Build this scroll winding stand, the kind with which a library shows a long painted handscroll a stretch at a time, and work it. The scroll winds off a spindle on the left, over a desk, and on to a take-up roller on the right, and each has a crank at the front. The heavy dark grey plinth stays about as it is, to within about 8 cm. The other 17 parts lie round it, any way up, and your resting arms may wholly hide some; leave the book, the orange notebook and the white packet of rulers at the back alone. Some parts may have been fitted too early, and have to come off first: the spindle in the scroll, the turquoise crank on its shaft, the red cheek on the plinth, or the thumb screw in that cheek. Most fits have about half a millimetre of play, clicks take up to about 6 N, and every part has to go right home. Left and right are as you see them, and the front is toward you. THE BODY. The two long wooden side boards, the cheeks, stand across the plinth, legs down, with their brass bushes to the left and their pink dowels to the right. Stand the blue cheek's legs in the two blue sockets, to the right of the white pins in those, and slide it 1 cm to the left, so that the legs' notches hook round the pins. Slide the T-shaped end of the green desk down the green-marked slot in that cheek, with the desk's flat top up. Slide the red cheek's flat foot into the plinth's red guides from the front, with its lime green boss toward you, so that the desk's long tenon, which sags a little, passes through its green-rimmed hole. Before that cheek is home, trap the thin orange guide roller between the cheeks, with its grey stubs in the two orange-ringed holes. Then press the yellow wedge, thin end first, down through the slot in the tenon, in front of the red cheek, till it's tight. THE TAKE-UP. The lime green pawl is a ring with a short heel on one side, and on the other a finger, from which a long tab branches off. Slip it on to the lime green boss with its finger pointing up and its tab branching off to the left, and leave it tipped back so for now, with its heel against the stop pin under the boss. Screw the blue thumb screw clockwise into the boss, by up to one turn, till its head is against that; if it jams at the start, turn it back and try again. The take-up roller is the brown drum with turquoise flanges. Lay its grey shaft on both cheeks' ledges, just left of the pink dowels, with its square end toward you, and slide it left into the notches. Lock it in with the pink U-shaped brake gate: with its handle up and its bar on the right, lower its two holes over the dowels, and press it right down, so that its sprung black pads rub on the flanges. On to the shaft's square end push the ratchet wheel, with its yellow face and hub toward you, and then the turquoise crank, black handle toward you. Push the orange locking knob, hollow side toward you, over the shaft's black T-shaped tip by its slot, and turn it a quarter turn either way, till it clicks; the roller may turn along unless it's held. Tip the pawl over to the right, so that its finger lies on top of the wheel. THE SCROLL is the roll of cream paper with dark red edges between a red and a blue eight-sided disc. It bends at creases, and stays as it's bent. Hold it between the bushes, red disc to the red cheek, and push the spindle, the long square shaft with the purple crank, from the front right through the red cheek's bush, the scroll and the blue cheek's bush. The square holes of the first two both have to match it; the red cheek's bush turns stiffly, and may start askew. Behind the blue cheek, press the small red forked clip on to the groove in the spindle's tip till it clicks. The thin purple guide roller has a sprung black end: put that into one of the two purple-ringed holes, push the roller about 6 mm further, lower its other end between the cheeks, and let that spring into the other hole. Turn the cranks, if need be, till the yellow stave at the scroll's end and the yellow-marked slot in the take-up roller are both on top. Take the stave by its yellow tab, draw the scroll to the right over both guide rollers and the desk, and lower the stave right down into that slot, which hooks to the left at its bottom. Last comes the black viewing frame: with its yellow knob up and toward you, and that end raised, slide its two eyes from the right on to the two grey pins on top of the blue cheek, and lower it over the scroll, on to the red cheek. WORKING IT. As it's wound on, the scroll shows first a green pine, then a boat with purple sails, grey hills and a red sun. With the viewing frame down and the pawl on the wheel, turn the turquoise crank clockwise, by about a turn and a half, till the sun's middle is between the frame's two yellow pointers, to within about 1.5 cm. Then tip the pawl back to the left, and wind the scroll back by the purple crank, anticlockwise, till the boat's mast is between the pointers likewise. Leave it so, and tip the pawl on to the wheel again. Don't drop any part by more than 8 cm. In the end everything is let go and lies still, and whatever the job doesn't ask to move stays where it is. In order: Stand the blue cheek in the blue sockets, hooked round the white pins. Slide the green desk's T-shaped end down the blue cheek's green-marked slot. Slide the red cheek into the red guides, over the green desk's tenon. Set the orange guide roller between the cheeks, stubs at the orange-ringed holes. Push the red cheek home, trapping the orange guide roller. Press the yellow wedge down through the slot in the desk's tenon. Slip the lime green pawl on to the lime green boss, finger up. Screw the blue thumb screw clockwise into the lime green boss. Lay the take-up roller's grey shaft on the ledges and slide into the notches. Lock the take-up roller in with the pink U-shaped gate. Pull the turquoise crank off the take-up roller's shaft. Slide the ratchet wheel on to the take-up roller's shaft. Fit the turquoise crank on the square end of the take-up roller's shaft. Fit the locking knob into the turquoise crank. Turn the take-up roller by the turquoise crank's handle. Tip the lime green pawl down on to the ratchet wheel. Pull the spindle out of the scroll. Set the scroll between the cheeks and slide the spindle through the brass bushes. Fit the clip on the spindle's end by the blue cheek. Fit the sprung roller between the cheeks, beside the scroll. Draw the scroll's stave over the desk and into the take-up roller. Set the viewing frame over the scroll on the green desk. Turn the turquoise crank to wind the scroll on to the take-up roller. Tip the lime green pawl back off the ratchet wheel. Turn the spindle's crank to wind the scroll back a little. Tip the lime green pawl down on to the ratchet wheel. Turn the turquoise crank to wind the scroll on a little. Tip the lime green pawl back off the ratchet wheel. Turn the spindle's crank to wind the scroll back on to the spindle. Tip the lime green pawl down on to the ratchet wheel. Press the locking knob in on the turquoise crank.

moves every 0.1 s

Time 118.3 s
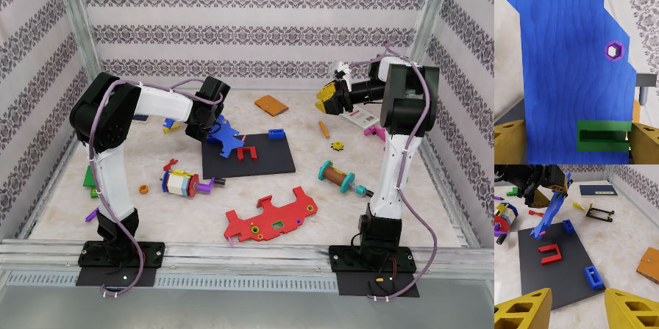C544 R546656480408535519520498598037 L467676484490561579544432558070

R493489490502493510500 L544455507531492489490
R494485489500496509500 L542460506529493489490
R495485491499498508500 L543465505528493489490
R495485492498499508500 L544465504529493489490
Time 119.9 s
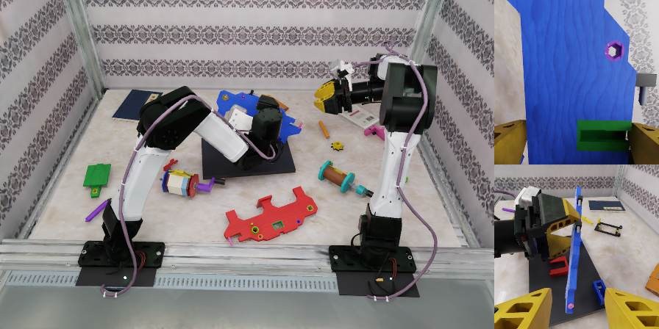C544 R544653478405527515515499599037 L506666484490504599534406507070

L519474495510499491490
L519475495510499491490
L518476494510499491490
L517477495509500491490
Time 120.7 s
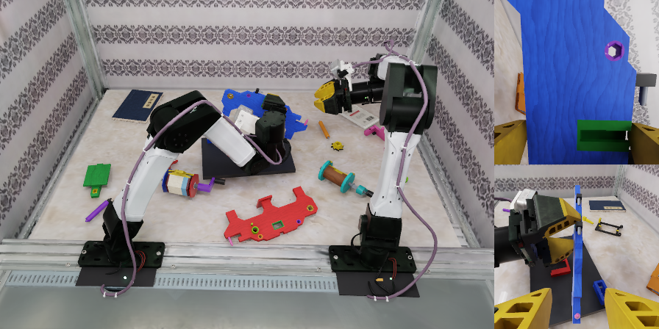C544 R544653477405527515515500599037 L509664483488497599532405501070

L511481495505501492490
L511482495504501492490
L509485496504501494490
L505491498502501496490
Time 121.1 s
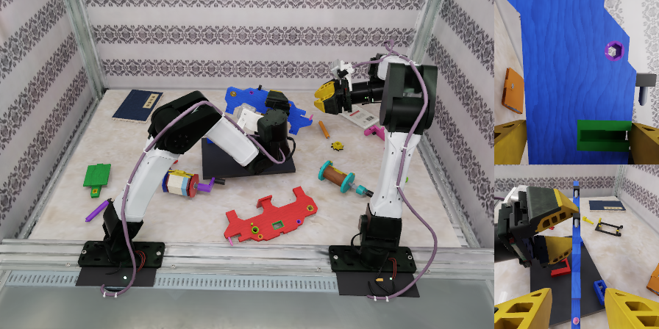C544 R544653477405527515515500599037 L512660482489494599526404497070

L501497500
hold
hold
hold
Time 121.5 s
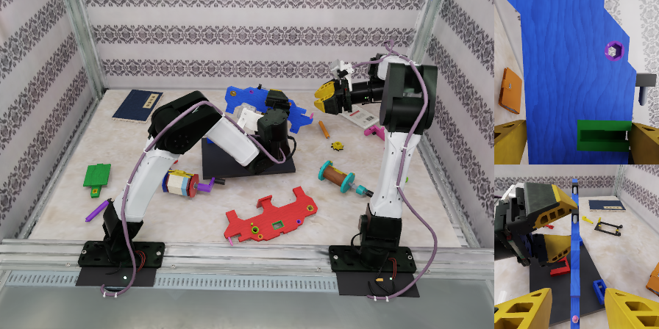C544 R544653477405527515515499599037 L512659482488494599526403497070

hold
R491498508502501502500
R481496516503502503500
R476497516503502503500
R477496515503502502500
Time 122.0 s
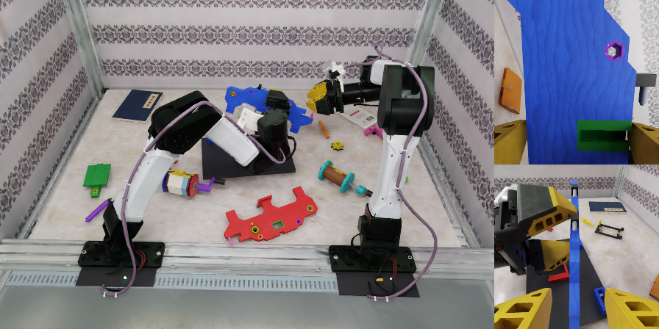C544 R538654478405526515515499599037 L512659482488494599525403497070

R482497514502503501500
R484500514502504500500
R484501512502503500500
R484500511502503500500
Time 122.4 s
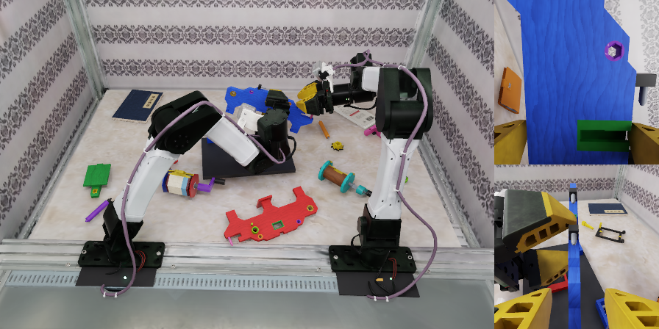C544 R532655480405526516516501599037 L512659482488494599525403497070

R488498511503503500500
R492499507502502500500
R495499505502500500500
R496501502
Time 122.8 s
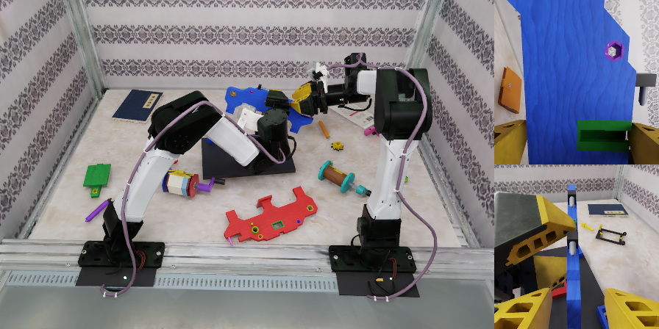C544 R529656480405526516517501599037 L512659482488494599525403497070

R496503500501499501500
R495505499500498501500
R495504498
R496502500
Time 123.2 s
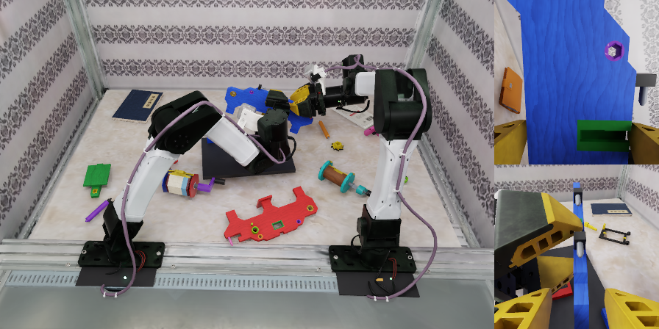C544 R527657479405526514515502599037 L512660482488494599525403497070

R498502501
R499499503
R500499503
R500499503
R500499503
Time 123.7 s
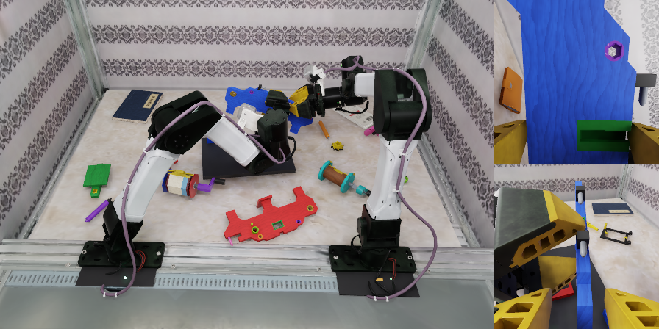C544 R527657479404526514515502599037 L512660482488494599525403497070

R500499503
R500499502
hold
hold
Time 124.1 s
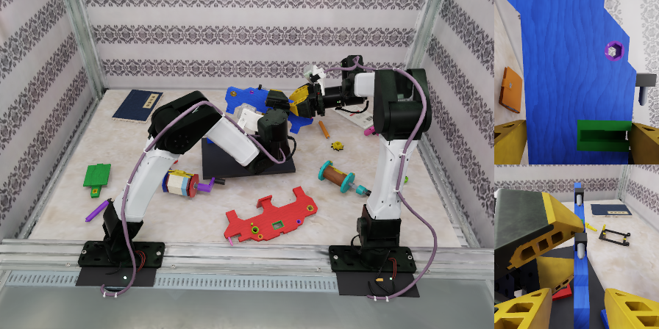C544 R527657479404526515515500599037 L512660482489494599525403497070

hold
R500501500499499500464
R500501500499499500464
R500500500499499500485
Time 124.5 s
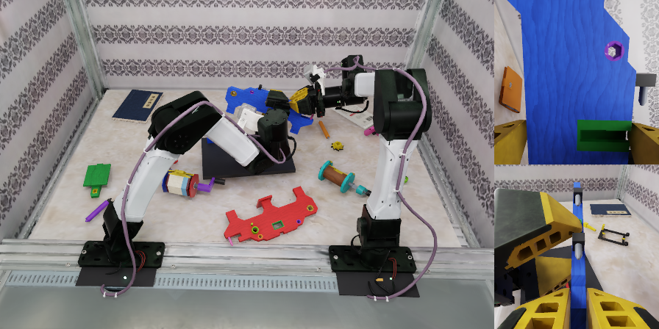C544 R527657479405526515516500599010 L512660482489494599525403497070

R499500500499499501492
R499500500499499501492
R499500500499499501492
hold
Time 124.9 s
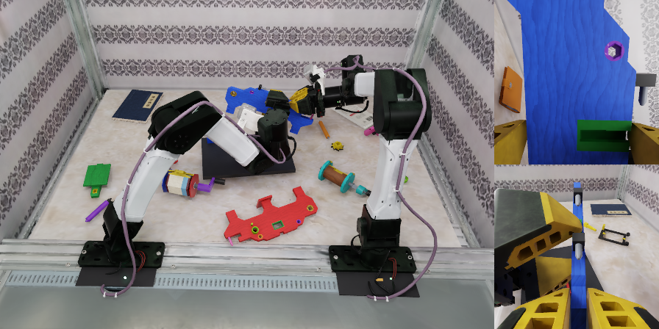C544 R527657479404526515515500599010 L512660482489494599525403497070

hold
hold
hold
hold
L501499500501500500514
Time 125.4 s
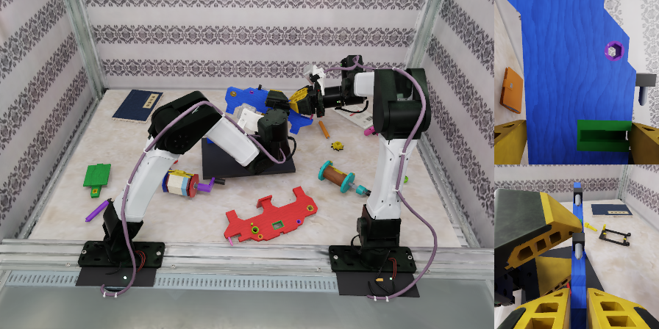C544 R527657479404526514515501599010 L512660482488494599526403497070

L501499500501500500510
L500499500501500500508
R500498500
R500497500
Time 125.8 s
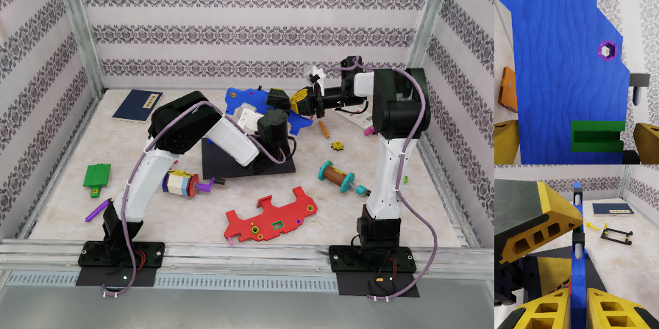C544 R527658479404525513514503599010 L512659482489493599526403497079

R500497500
R501498500 L500502491
R501498500 L501502484
L501503479
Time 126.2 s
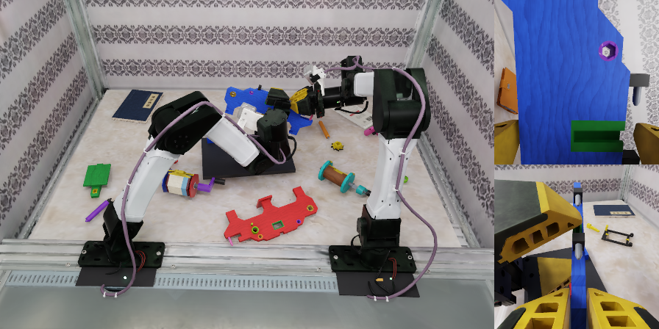C544 R527657479404524513514503599010 L512659481489493599525403496079

L501504481
L500505481
R501500502 L497504485
R501500502 L495505485
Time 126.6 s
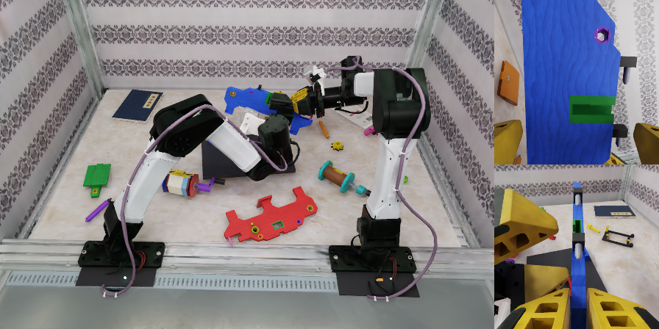C544 R527657479404524513514503599010 L515659476491492599524403494079

L494506486498497501500
L493505487498497502500
L493504487498497502500
L493504487498497502500
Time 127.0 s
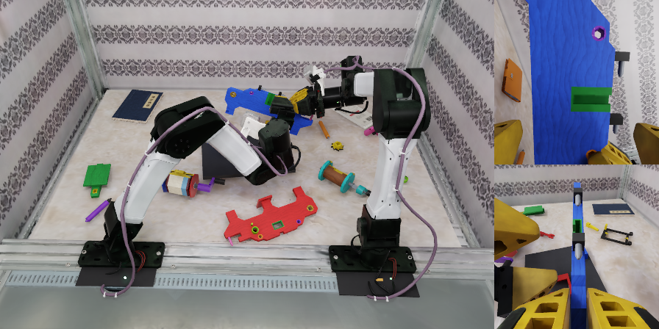C544 R527658479404525513514503599010 L515660473491492599524403495079

L493502490498497501500
L492501493498497501500
L492500495499497501500
L492500496499497501500
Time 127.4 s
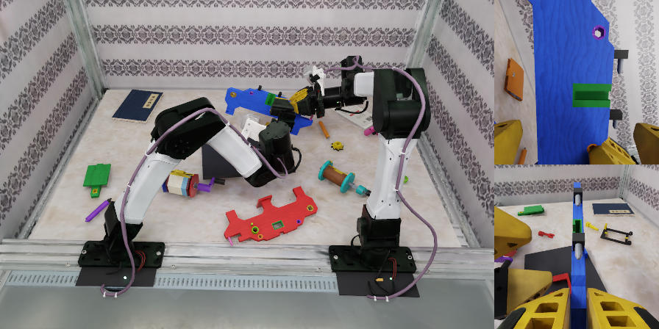C544 R527658479404525513515503599010 L515660472490492599524403495079

L492500496
L493501496498498501500
L494500496
L496497497
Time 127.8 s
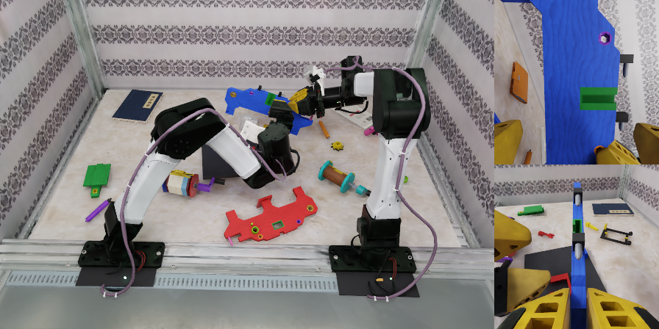C544 R527658479404525513515502599010 L514661472489493599526403496079

L498495498
L499496500
hold
L501502500
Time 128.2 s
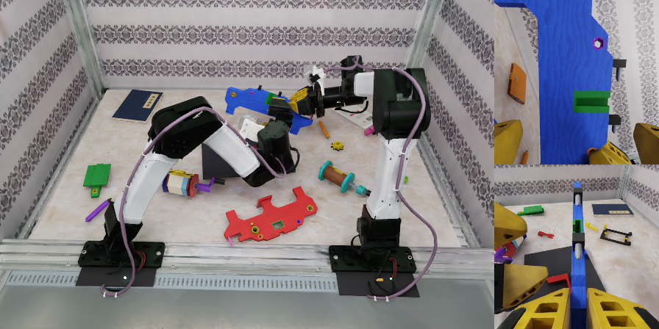C544 R527657479404525514515502599010 L513660471488494599525403497079

L501502500
hold
hold
hold
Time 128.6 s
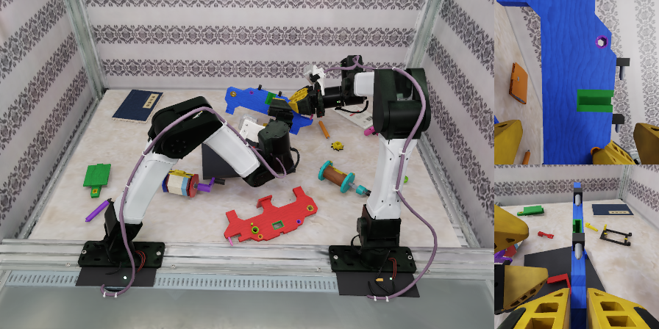C544 R527657479404525514515502599010 L513660471488494599525403497079

hold
R492501507500496496492 L490500498502505506500
R485502515500493493492 L479499495504509512500
R478505522500489490492 L472496494506514517500
R475521520495488487492 L473487495508516516500
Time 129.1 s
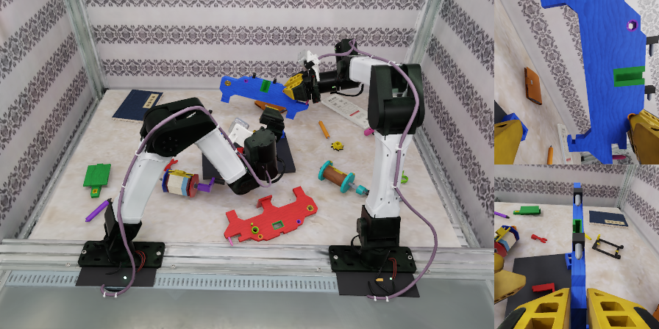C544 R522650486405528510508491599010 L506664468498494600540408496079

R477534515490489485492 L473481498510517515500
R480536511488490485492 L475481497510518515500
R482533507488490486492 L476482495510519516500
R484530505489490487492 L477483494511520517500
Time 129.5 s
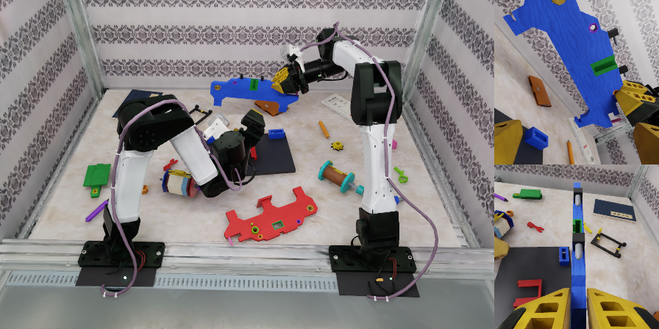C544 R515652495408540502498489599010 L494663466514493599555418486079

R487531501489491488492 L478483494511521517500
R490534498488491488492 L479484493511521517500
R493543494487493490492 L480484492511521517500
R495550493487495492492 L481485491511522518500
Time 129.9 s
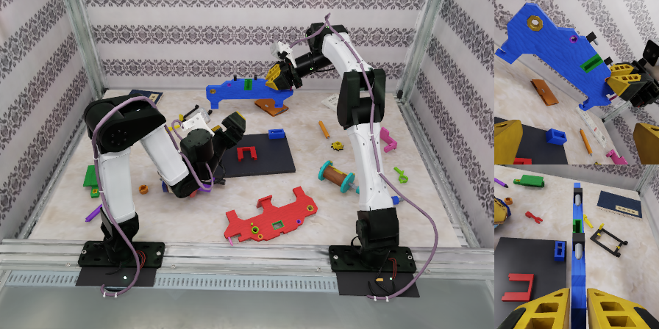C544 R511654499412547497490488599010 L483661464531492595565429472079

R497558489486497494492 L482488490511522519500
R498560491488498496492 L482493489510522521500
R498551493490498497492 L483497488509523523500
R497531496495498498492 L483499487508523524500
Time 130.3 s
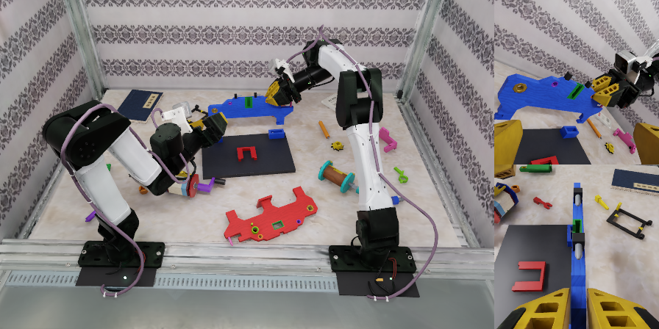C544 R512666496414550492490499599010 L472658463547492588571443457079

R496516498 L484501486508523524500
R496516497497498500492 L485505484507524525500
R497516496496498500492 L485509484505524526500
R497516495495498500492 L484511483504524526500
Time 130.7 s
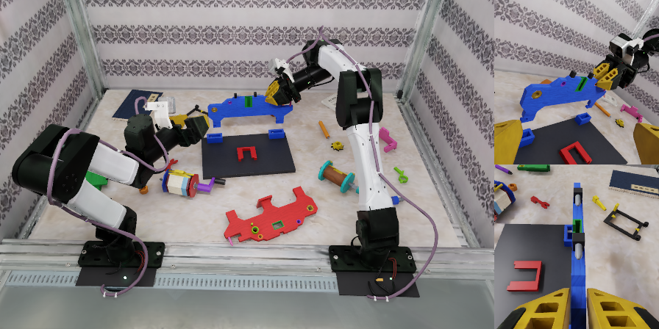C544 R511666497414550493489496599010 L462657460560499580573461444079

R497516495495498500492 L484510482504525525500
R498516496495499500492 L483507483505526524500
R499514496495499500492 L485501485506525522500
R500510497496500500492 L486497484507525521500
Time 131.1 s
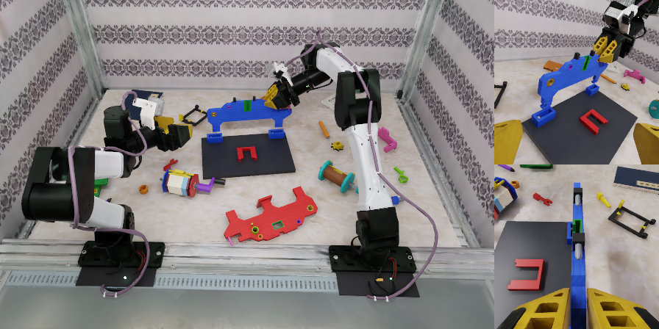C544 R511669496414550490488499599010 L453660458571513569570478432079

R500504498 L495496486506520515500
L494497487506518512500
R500497499 L493498488505516511500
R500496500 L491495493506513509500
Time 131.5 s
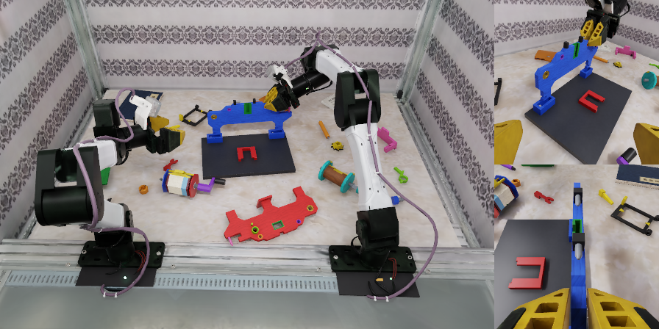C544 R511671496414550489488500599010 L449660454577521560563488423079

R499496500 L492493495506512508500
R500496500 L493497494504511507500
R500496500 L492498496504510506500
R500496500 L494496497504508504500
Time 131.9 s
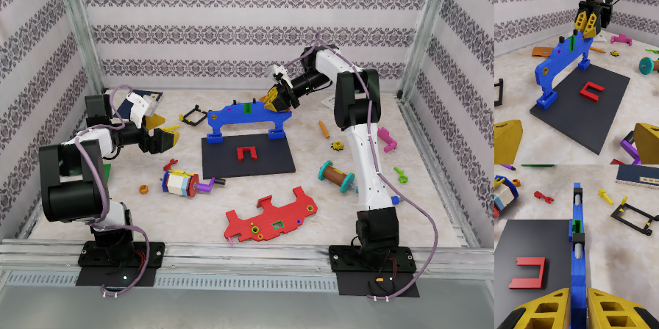C544 R511671496414550489488500599010 L447660453579526555558494419079

R500496500 L494496497504508504500
R500496500 L493495498504508504500
R500497500 L491493499504508504500
R500497500 L493494499504508503500
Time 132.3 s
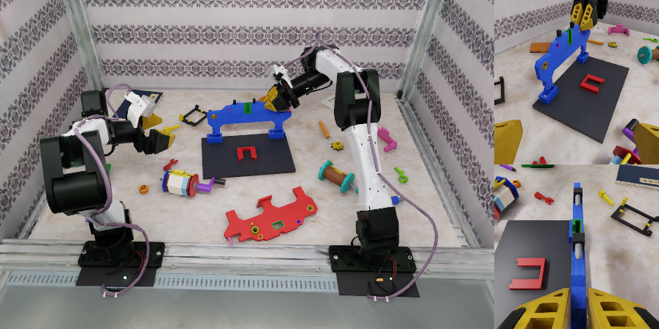C544 R511671496414550489488500599010 L445660453580531551554499416079

R500497500 L496495498503506501500
R500497500 L499495498503505499500
R500497500 L500493500503504498500
R500498500 L499492502503503497500
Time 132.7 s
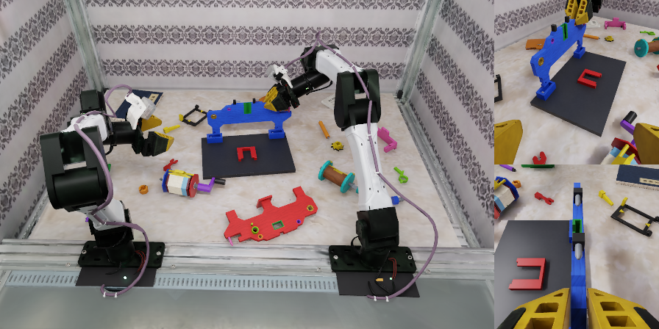C544 R511671496414550489488500599010 L444661451581533549552500414079

R500497500 L499491503503503497500
R500498500 L499492504502502497500
R500498500 L500493503
R500498500 L500496501
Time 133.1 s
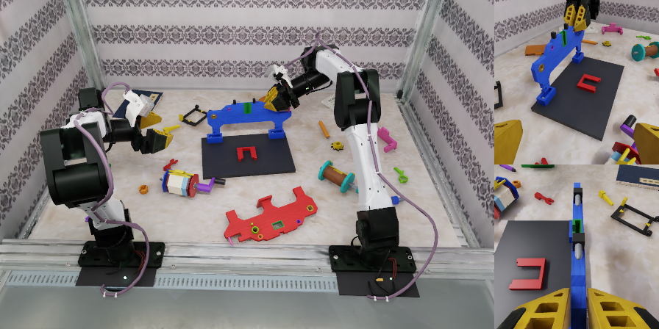C544 R511671496414550489488501599010 L444659452583530548550500413079

R500498500
R500498500
R500498500
R500498500
R500498500
R500498500
R500498500
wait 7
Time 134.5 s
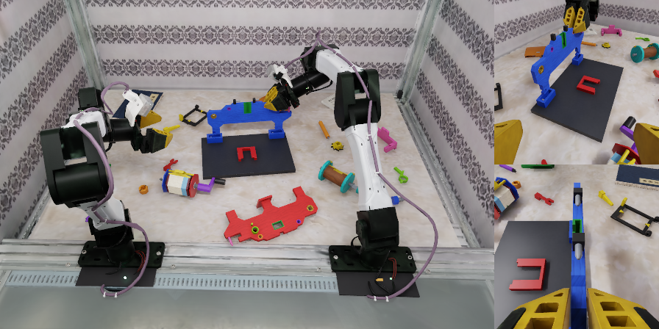C544 R511670496414550489488501599010 L444658452583529548550500413079

hold
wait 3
R500500499
R499499497500499501492
R499499497
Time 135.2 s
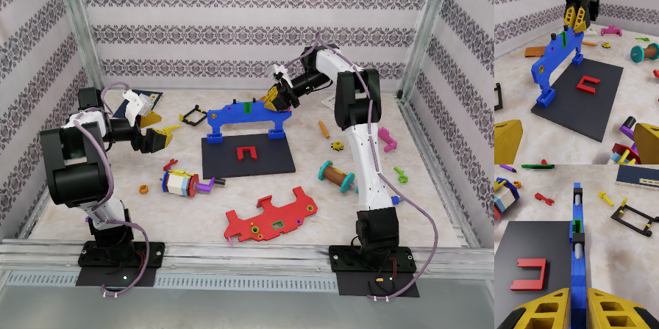C544 R511670495414550489488501599010 L444658452583529548550500413079

R499498498
R499499498
R499499498
R499499498
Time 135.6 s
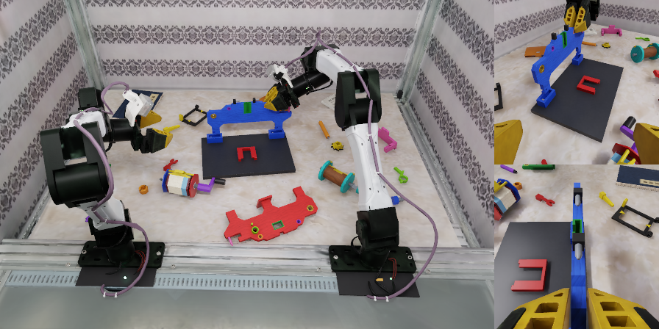C544 R511670495414550489488501599010 L444658452583529548550500413079

hold
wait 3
R500503499
R500506499
R500508500
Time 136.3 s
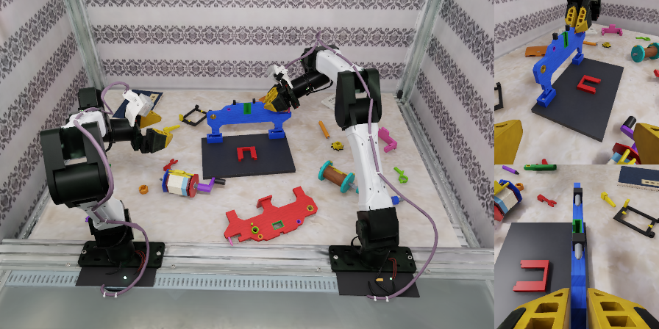C544 R511671494414549488488502599010 L444659452583529548550500413079

R500506502
R500503502
R500502502
R500502502
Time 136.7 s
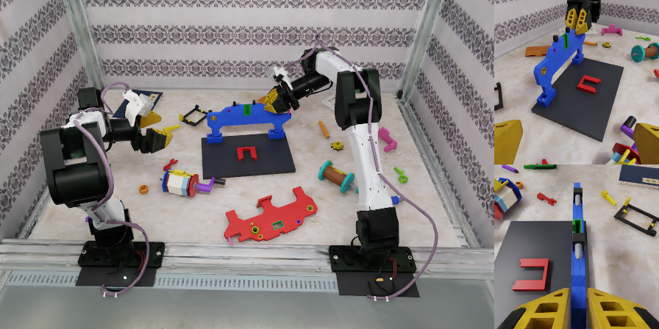C544 R511672494414549488488502599010 L444659452583529548550500413079

R500501502
R500501502
hold
hold
hold
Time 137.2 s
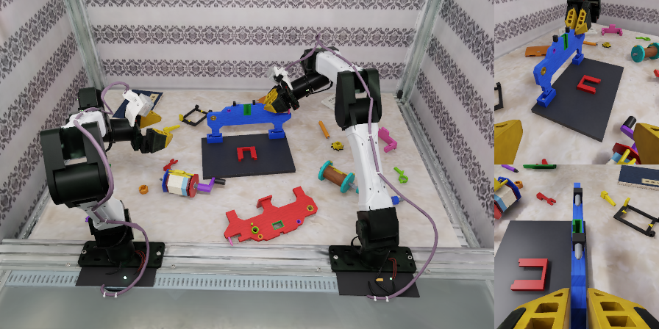C544 R511672495414549489487500599010 L444659452583529548550500413079

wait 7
R499503501
R499505501
R500505501
R500506501
R501511498500500499492
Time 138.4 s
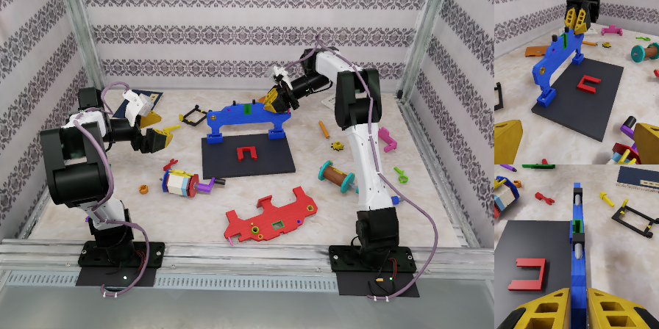C544 R510672495413549489487499599010 L444659452583529548550500413079

R501516497501501498492
R502515496
R503515499498501498492
R504517501495501498492
